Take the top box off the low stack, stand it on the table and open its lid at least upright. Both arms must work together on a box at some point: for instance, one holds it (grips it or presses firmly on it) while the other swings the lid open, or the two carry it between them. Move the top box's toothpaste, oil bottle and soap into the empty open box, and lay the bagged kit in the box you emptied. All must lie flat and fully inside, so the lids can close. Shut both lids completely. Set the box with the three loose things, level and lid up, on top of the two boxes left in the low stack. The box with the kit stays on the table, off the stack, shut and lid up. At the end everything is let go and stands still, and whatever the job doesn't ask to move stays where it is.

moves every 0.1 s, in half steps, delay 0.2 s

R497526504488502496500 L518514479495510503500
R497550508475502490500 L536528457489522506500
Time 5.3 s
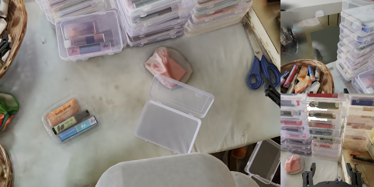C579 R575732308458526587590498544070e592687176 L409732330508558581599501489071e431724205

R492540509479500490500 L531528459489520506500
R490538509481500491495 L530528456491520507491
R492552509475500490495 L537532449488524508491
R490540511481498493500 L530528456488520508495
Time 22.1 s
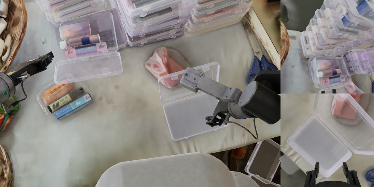C579 R542768292483598508547500588054e622663277 L441742321541570559585447505017e385674210

R488496502500464502500 L518522515495494530500
R491494507502462500500 L520524513493494529500
R497496508504466501500 L524522514496494526500
R501496508504472503500 L521520510496496522500
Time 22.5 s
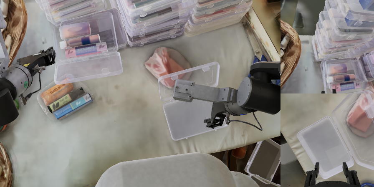C579 R540767291481598503520501598054e621662279 L440746325517580558595471512017e390687216

R505496507502478500500 L520520503495498515500
R503496507502488500500 L514516500495500507500
R503498507502488500500e505504495 L512516498495500507500
R507500505502484500500e508506491 L508518501496498512500
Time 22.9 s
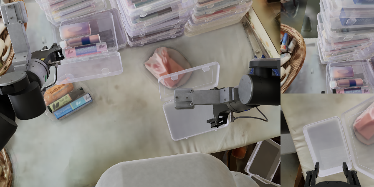C579 R540767292480598500502501600054e620659280 L441749328502582557598487516017e395697224

R509500506500486500500 L514520500494498511500
R508500503500486500500 L512522500494498513500
R507500507502486500500 L512518500496498512500
R503500507502492500500 L515514496
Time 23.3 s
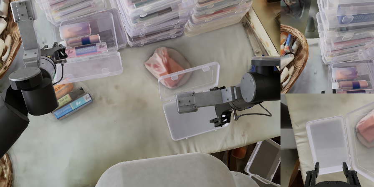C579 R541767292480598498491501600054e621659279 L441750329492583556598497518017e398700228

R501498506e505508493 L513512494
R499498504e505510493 L507510493
L507510493
L507510493
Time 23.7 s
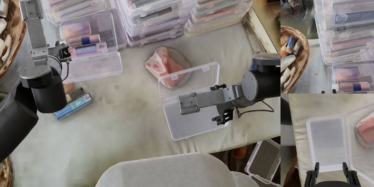C579 R542767293480598498485499599054e621658279 L441751330488582556598501519017e401702230

L507510493
L505506495
L502504498
hold
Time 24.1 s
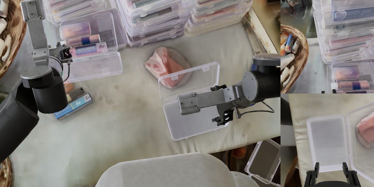C579 R542767293480598497486500599054e622659279 L442752329488583555598501519017e401702231

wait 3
L495518503
L493536507500502500500
L492540501
L497532495
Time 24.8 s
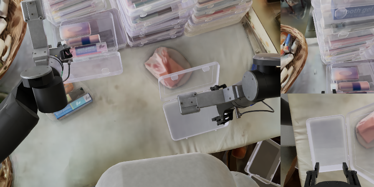C579 R542767293480598498486499599054e622659278 L442754330489583555598501518017e401702231

L499520496
L501514496
L501512496498500500483
Re503508494 L501512494498500500483
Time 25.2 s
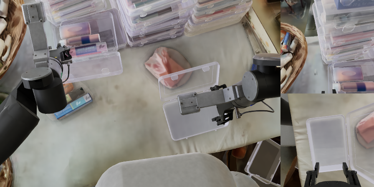C579 R542767293480598498486499599054e622659278 L441758330489582555598501518017e401703230

Re503508494 L501508496498500500493
L501504496
L501504496
L501504496
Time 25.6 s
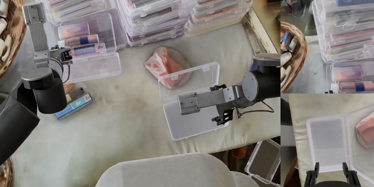C579 R542767293480598498486499599054e622660278 L441759330490583555598500518003e401703230

L497490491
L496476485
L504466464492504501498
L514462450486506500498
L517466460490506498498
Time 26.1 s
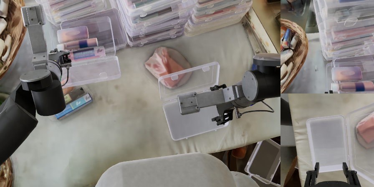C579 R542767293480598498486499599054e622660278 L441758326490585552598501518003e400702229

L517470458488506498498
L517474444484506499498
L517474458490506498498e478466509
L515486458488508498498e468444519
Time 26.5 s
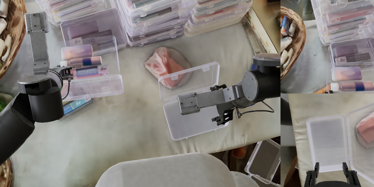C579 R542767293480598498486499599054e622660278 L444755314493591540599502514003e397698228

L511494447482508501498
L512498449484508501498
L512502453484508499498
L513510443480508499498e485458520
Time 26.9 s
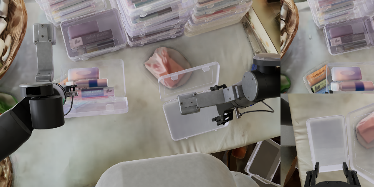C579 R542767293480598498486499599054e622660278 L448755302496596527600502509003e392690230

L510508455484506501498e489464518
L510510455484506499498
L513514447480508499498
L511512455484508499498e495478515
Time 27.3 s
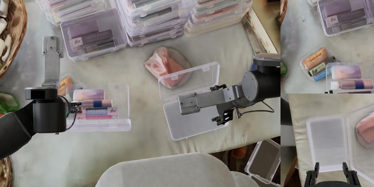C579 R542767293480598498486499599054e622660278 L451758290498599512600502504003e390683233

L509512461486508500498
L512518449480506499498
L511516455482506499498
L506504487494504499498
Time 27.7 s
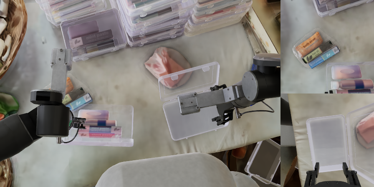C579 R542767293480598498486499599054e622660278 L453762278499600497600501498003e390681235

L501496504
L502510500516500499498
L503526494531502499498
L504532474531502497498e486486453
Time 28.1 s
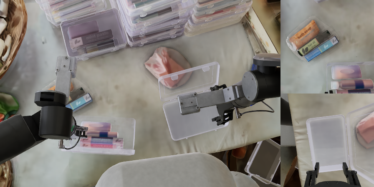C579 R542767293480598498486499599054e622660278 L453764275499600494600501497003e390681236

L507532471529500497498e487486455
L502532474529500497498
L507534473529502497498
L505530472529500497498
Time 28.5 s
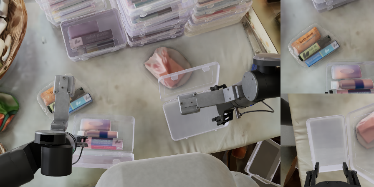C579 R542767293480598498486499599054e622660278 L453771273499598519600502497003e387680227

L508526475529500497498
L504526476529500497498
L504526478529500497498
L501522482520500499498
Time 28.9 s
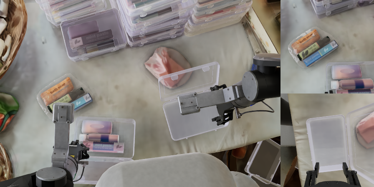C579 R542767293480598498486499599054e622660278 L454777271501590543600501497003e387680220

L504518487512500498499
R471504489500504500500 L503508494506500499515
R442506480500506500500 L499508494500502500515
R428506468498502502500 L498500498500502500511
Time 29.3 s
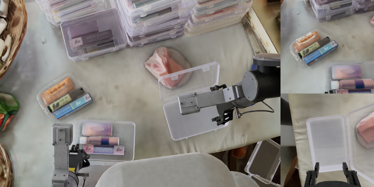C579 R541767293480598498487499599054e621661279 L453780269501583556600501497004e388683217

R430506468498502502500 L497484506490500500500
R428506468498504502500 L499472508478500500500
R428508468498504502500 L502458525480500499500
R428508470498504500500 L499462532483502493500
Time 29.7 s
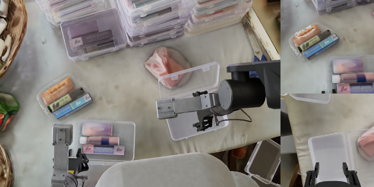C579 R529768289480598499492499600054e613667287 L453781266501588548600501497016e387681217

R428508470500504500500 L495466540484504489500
R428508470500504502500 L489468543484504489500
R431508466 L488466547486504488500
R428508470498504502500e434544519 L484468548486504486500
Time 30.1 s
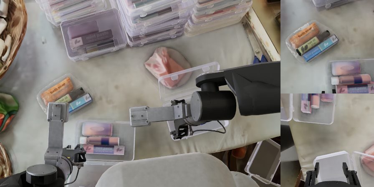C579 R515769284480598501496499600054e603678293 L453776269507595531600494495016e385675218

R428508470498506502500e430538521 L482472548486504486500
R429506474 L479470543486502486500
R430506472500502500500 L479470539486502486500
R434506473 L480472537488502486500
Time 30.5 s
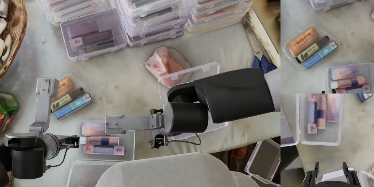C579 R501770278480598501500499600054e590688296 L451771274519597516598482493016e384670218

R457506479e448494518 L485480530495500491500
R466504484498502502500e453478525 L488484524495500493506
R468502499 L493484515491500492506
R466502494 L492484521495500493500
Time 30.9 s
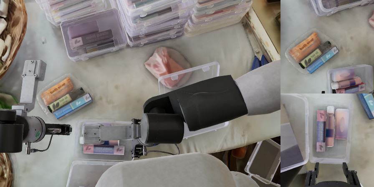C579 R490771273479598500502501600054e578692297 L448767278528596507596472494017e384668219

R473502491e459480515 L495486517497502493500
R477502492500502500500e460470520 L495488515497500495500
R483500503 L498488514499500496500
R486500502 L498490512501502496500
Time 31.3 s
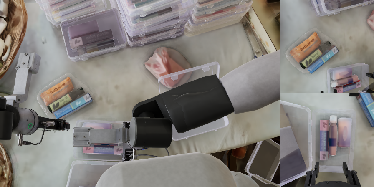C579 R484772271479598500503501600054e571690300 L447765280533594501594467496022e384668220

R486502498e474476512 L498490510499502496500
R486502498e469470515 L496490512
R487500504 L498490512498500498500
R491500503502502500500 L500492510
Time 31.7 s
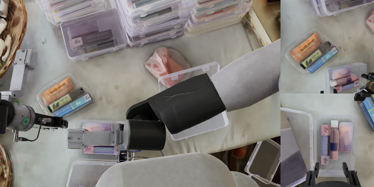C579 R482772270479598500503501600054e566687302 L446764281536593499593464496022e384668220

R496500501 L500494510
Re491488505 L501496506
Re491488505 L501496504
L501496504
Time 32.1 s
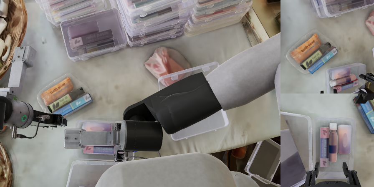C579 R480772270479598501503499600054e563685303 L446763282537593497593463497022e384668221

L503496505
L503496505
L502498502
hold
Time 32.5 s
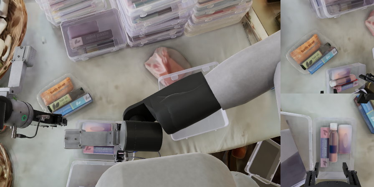C579 R480772270479598501503500600054e563684303 L446763282537593498593463497022e384668221

hold
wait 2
R496516499
R494530501
R497534493
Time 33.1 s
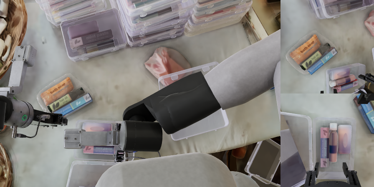C579 R480773270479598501504499600054e562684303 L446763282537593498593463497022e384668221

R500532488
R502530490
R501530494
R501522496
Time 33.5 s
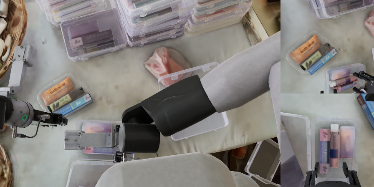C579 R479779270479598501504499600054e561687302 L446763282537593498593463497022e384668221

R501512496
R500504498500500500460
R500502498500500500460
R500500498500500500460
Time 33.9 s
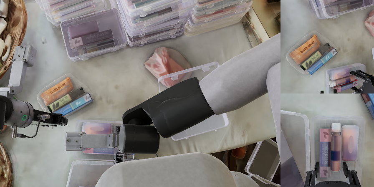C579 R479782270479598501504499600054e560688302 L446763282537593498593463497022e384668221

R500500498500500500460
R500500498500500500460
R502474498
R504448501
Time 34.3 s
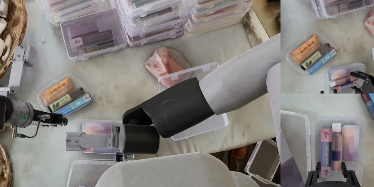C579 R479782269479598501504499600047e560688302 L446763282537593498593463497022e384668221

R508446512
R515458519502498500490
R541472523500494500490e536454516 L506510489501500508500
R556480528500492502490e554446515 L512522478501500518500
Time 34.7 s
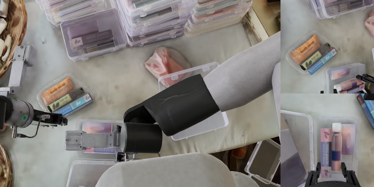C579 R481774270480598501503500600047e563684303 L446763282537593498593463497022e384668221

R571484536502492498490 L524528463498502522500
R547488524 L521518473498502514500
R547492522502496500490 L521518473498502512500
R559494522502492500490 L515526472499500518500
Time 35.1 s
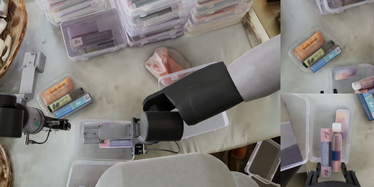C579 R491771273480598499498501600047e572676305 L447766280525597500597475497022e384670223

R574494529500492498490 L524528463497502520500
R553494521 L521520471498502514500
R553494525502496500490 L520520475498502512500
R559494522502492502490e553454487 L512524476499502516500
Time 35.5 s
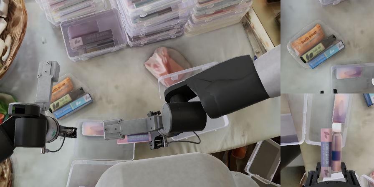C579 R503770278480598498492500600047e584669304 L449771275511599500599489497022e386675228

R572496528502492500490e560452480 L519528473497502516500
R553494523 L516520476498502510500
R553498523500496498490 L512526486
R559500522500490500490 L504536490e508508515
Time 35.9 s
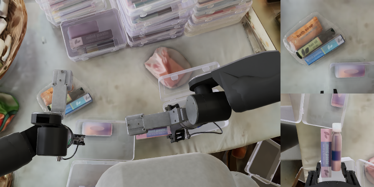C579 R515770282479598497487500599047e594662301 L452775271500600500600500497022e388680232

R568502528502490498490e565484460 L501542492e507508517
R551500523e557502463 L498530498
R540504515498498500490 L500518498
R536504512498494502490 L501512496
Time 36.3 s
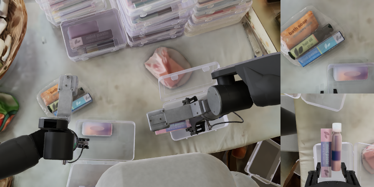C579 R526770286480598497479499598047e604657296 L453781270500600500600500496022e390682235

R537504518502496500490e540506466 L501510494
R522500514e536520469 L501506494
R515502505 L501504496498500500478
R517502505500498500490 L501504496498500500478
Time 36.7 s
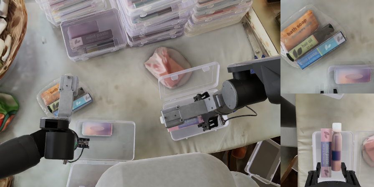C579 R533771289480598496475499597047e611657291 L453783270499600500600501496022e390683235

R519502507 L501502496498500500490
R514500511500498500490e522514479 L501502496
R512500510e522518475
R513504506 Le500494510
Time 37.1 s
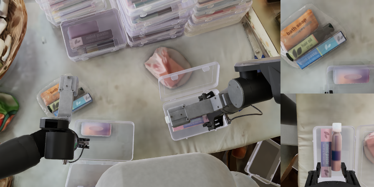C579 R537771289480598495474500596047e614658287 L453783270500600500600500497003e390683236

R513504504500498500490 Le500492512
R513502504
R507500505e510508488
R503498505e508508491
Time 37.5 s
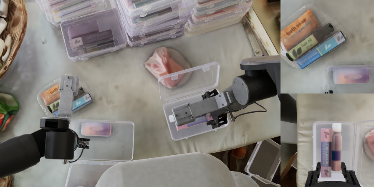C579 R539772290480598494472500596047e617660284 L453783270500600500600500497003e390682237

hold
hold
hold
hold
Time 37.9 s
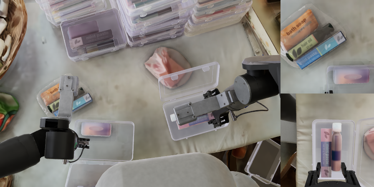C579 R540772291480598495472500596047e617661283 L453783270500600500600500496003e390681236

R502524502 L499490506513500494498
R502550502 L500476514525500486498
R505554497 L496476513529498483498
R503544492498502500490e493532503 L496482513529498483498
R501524496e499524496 L495488507527498482498
R500512498 L496488512529498483498
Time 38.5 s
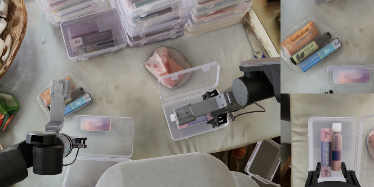C579 R540780291480598495473499596047e616664285 L453780274510598518599491495003e386676227

R500504500500500500514 L494488511529498485498
R500502502500500500511 L496488512529500485498
R488496496487500496508 L498488512529500483498
R479490492471498491500 L494488511529498483498
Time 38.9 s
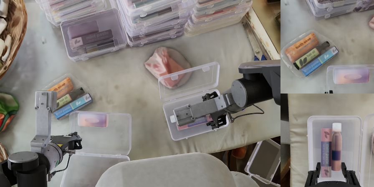C579 R540782291480598495474500596051e615667286 L453778277522590539598480492003e384671218

R469486501469498491500 L493494505516498490498
R469486505469500491500 L494500499
R471486501469500491500e449514536 L503500496487500508498
R471486503469498491500e448518532 L504506488473500516498
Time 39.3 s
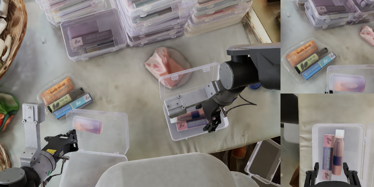C579 R537780288486595473474522594056e608667292 L452777278529581551596472489003e384668214

R483496491481500495500 L514498498473502516498
R494504485 L514498500473502516498
R505502472 L512498500473502516498
R505500470 L512498500473502516498
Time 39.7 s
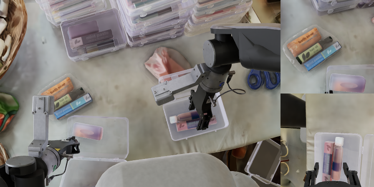C579 R532778287490590458475539589056e600670297 L451780273518593532598482495003e384671218

R503472484 L510500502475502518498
R500442498 L510502504475502516498e522544552
R496452512 L509500508484502510498e515532531
R496480510 L507508507491500507498
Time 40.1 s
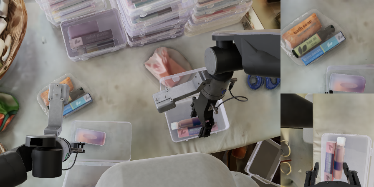C579 R533774283491590457476540588056e602669296 L452782269505599509600495497003e387678228

R500496502 L502516498488500508498
L500510502493502505515
L497502506500502500515
L497472504500500500512
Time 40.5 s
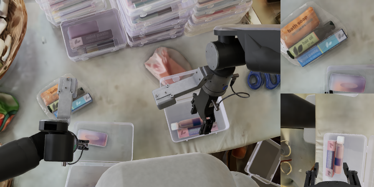C579 R533770284491590457475539589056e604666295 L452784269500600500600500497004e390683234

L499442504
L503444517504502501500
L499460520504504501500
L491472529504520499520
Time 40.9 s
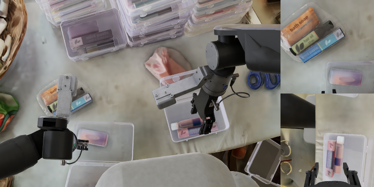C579 R533770284491590457475539589056e604666295 L453778269499600498600500497017e389681234

L485476542506534499520
R470500495506506501500 L483482544506530501530
R441502490512512500500 L485486540504526501520
R430500480510508502500 L486490536504524499511
